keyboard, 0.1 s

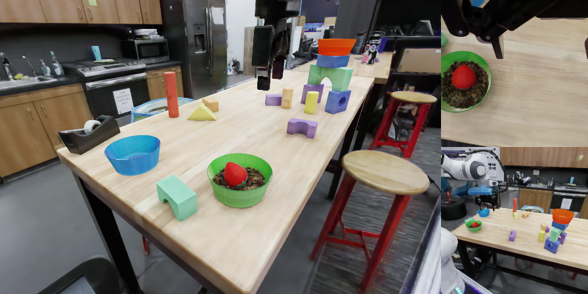R 98 99 432, 2 100 3, 47 -4 88, 89. Camera 276, -1 48 88, 100 2 0

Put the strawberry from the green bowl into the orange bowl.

> a4 f4 s6
